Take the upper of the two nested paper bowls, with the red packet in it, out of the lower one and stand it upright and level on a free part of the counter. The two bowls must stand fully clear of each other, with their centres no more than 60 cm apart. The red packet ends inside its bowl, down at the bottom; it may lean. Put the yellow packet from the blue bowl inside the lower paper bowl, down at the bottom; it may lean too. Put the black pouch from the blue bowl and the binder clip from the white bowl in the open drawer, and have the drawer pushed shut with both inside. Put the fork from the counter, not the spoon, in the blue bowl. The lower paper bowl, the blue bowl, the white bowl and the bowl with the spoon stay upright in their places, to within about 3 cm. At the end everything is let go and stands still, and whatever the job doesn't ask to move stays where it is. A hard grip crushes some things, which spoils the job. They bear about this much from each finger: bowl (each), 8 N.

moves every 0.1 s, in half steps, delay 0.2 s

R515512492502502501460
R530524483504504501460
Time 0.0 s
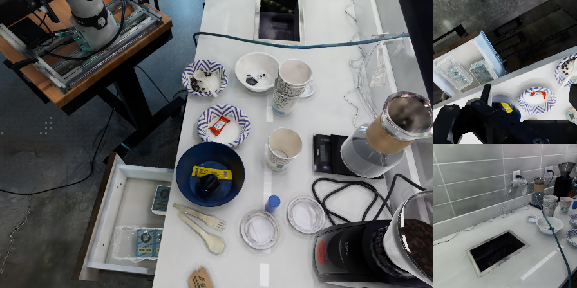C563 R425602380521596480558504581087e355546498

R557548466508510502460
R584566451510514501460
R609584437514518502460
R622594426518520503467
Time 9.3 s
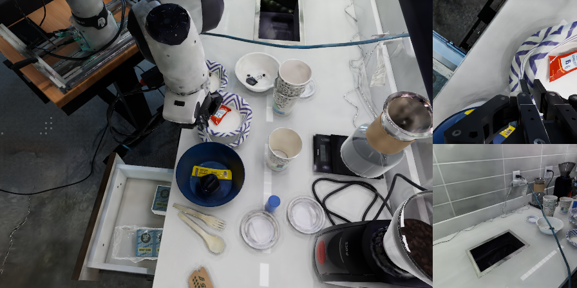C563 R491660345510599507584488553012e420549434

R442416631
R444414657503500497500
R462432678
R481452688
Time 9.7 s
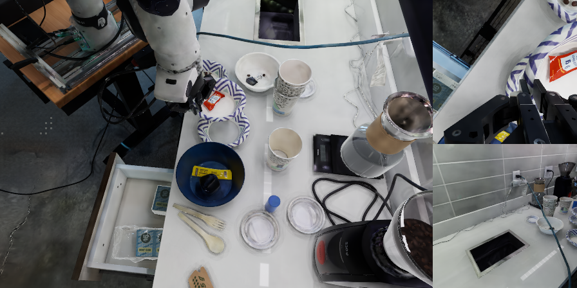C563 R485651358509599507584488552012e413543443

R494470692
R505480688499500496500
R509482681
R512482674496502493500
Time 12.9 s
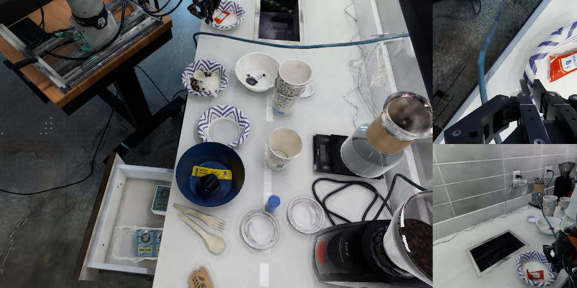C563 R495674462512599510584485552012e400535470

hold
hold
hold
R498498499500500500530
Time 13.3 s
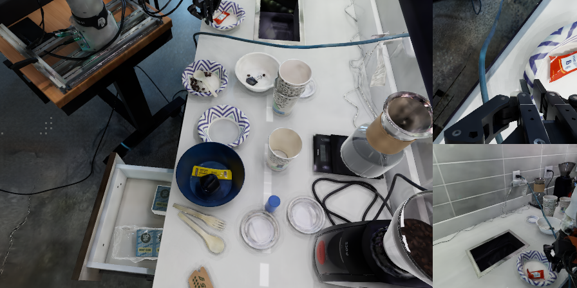C563 R495674461512599510584485552012e400535470

R498498499500500500530
R498476499500500500527
R498452499500500500517
R503412488500498500508
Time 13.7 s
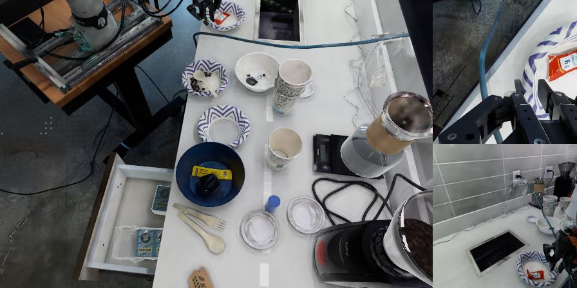C563 R495674461512599510584485552034e399534470

R504378478
R514376450497474495500
R521386425494452492500
R529414396493436490500
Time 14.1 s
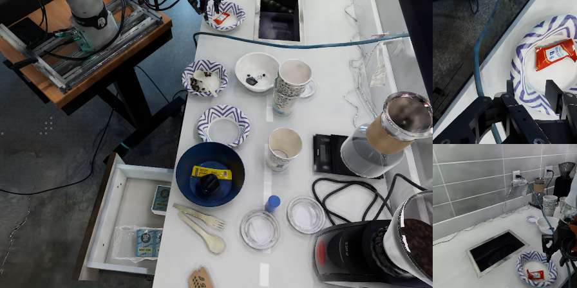C563 R499661460513598511582483554042e394534471

R536438379492428492500
R543456369492424492500
R548466366491422493500
R549480362493422494500
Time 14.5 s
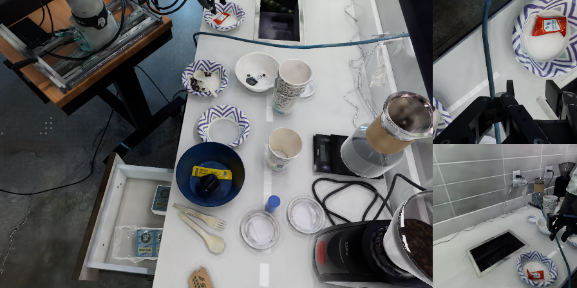C563 R505649444519597512558479579042e392534470

R550488360493420494500
R548494358493420494500
R548496358494422492500
R548496358494422492500
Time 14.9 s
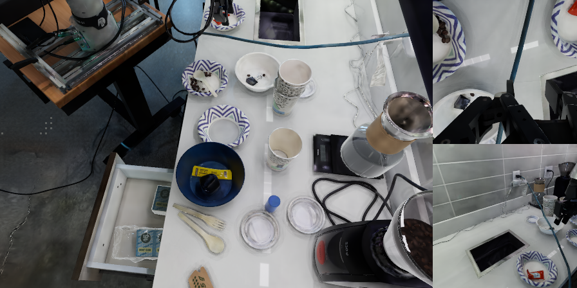C563 R512645424520597515521481596042e400535463

R550496358496422491500
R551504371496422491500
R554514382496422491500
R557540416496422491500
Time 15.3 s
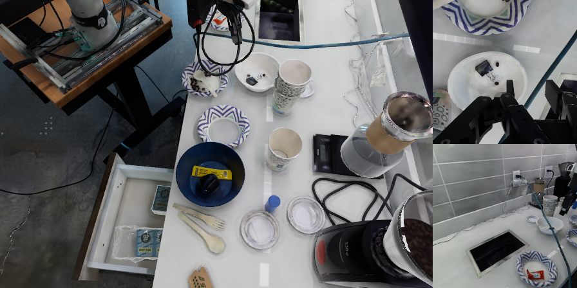C563 R518643403520596519482485597042e412539454

R558562448496424491500
R553572480498436493500
R546570500499448496500
R529546506501468498500
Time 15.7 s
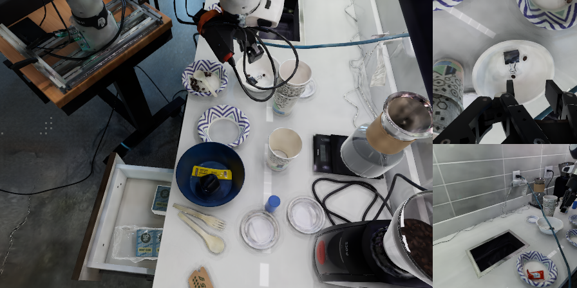C563 R525652393517596523444490582042e424546446

R518520503500482500500
R507502496500492500500
R502492494
R499492496
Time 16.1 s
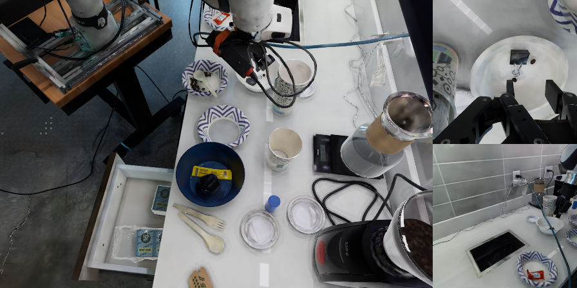C563 R529657394515596525435491576042e428550443

R496494499
R496496501
R496498501
R496500501
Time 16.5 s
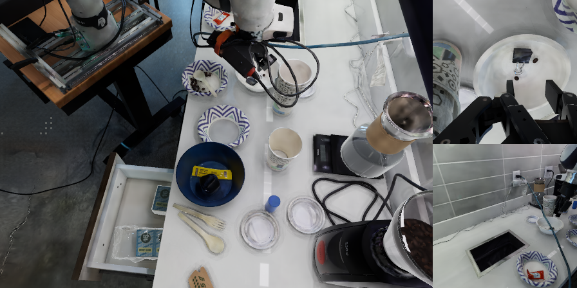C563 R529656393516596525435491575042e428550443

hold
hold
hold
hold
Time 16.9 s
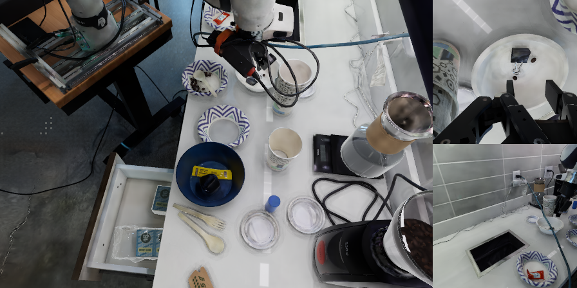C563 R529656394515595526435490575042e429550443

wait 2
R498522501494504507500
R499542504488506513500
R499568510484510518500
R506586514480512519500
R510592515484512514500
R511592511488508507500
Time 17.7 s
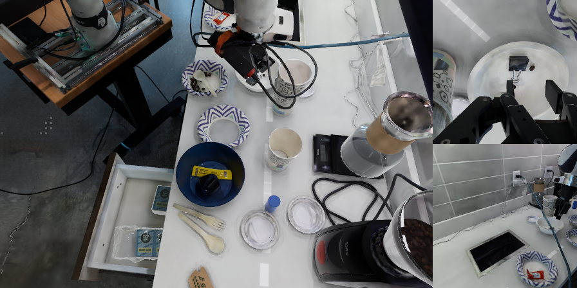C563 R528664395507598521437488577042e432552443

R507576506491506502500
R504560499492506500500
R502544499492506500500
R504534501494506498500
